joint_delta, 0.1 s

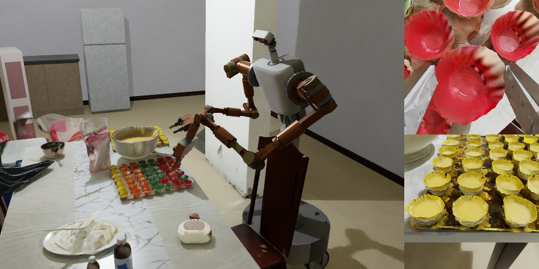R joints 94 -88 -65 -117 22 32 -7, 431 -464 85, 93 -1 -36, -1 -100 2, 84. L joints 15 96 -45 -76 -26 87 -24, 540 2 66, 31 -28 -91, -68 -74 -1, 38. Camera 1016 1677 857, -32 -88 -34, -94 34 0

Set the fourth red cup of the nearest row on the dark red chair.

R497502500501503497501499 L498500498496498504499497
